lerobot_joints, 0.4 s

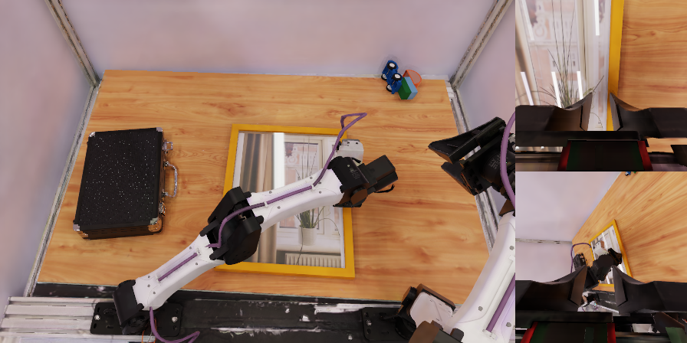R joints -32 56 76 -60 -40 31, 245 -318 325, 84 22 -50, -29 -60 -75, 54. L joints -64 152 144 -64 -32 -56, 305 -168 42, 59 -1 -81, -4 -100 -2, 37. Camera -171 12 950, 51 3 -86, 2 -100 -2
{"right_j1.pos": -32.3, "right_j2.pos": 56.4, "right_j3.pos": 76.0, "right_j4.pos": -60.4, "right_j5.pos": -40.0, "right_j6.pos": 30.6, "right_grip.pos": 59, "left_j1.pos": -63.7, "left_j2.pos": 151.6, "left_j3.pos": 144.0, "left_j4.pos": -64.0, "left_j5.pos": -31.7, "left_j6.pos": -55.9, "left_grip.pos": 41}

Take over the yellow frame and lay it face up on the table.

{"right_j1.pos": -32.3, "right_j2.pos": 56.4, "right_j3.pos": 76.0, "right_j4.pos": -60.4, "right_j5.pos": -39.8, "right_j6.pos": 30.6, "right_grip.pos": 60, "left_j1.pos": -62.9, "left_j2.pos": 131.6, "left_j3.pos": 119.1, "left_j4.pos": -52.8, "left_j5.pos": -28.9, "left_j6.pos": -45.2, "left_grip.pos": 50}
